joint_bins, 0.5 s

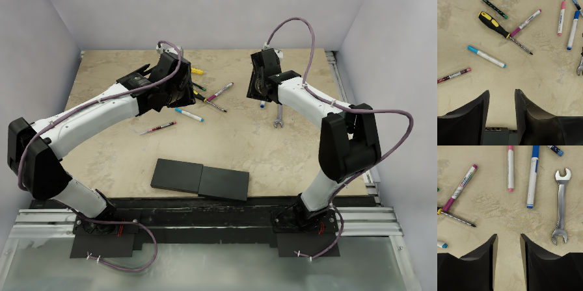R joints 21 93 69 -22 16 28, 407 -175 131, 70 -2 -72, -16 -98 -13, 30. L joints -43 88 77 -33 -23 -38, 335 59 200, 73 -16 -66, -1 -97 23, 35. Camera -186 -36 830, 49 -1 -87, -1 -100 0

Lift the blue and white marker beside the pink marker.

116 161 153 113 128 127 86 117 148 148 124 126 123 101
